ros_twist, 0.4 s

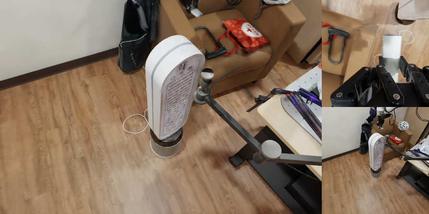R 561 397 323, -1 -7 -100, -6 100 -7, 31. Camera 13 938 946, 37 -27 -89, -57 -82 1

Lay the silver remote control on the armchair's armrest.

twist: {linear: {x: 0.049, y: -0.067, z: -0.079}, angular: {x: 0.00, y: -0.01, z: -0.13}}
gripper: {position: 0.000}
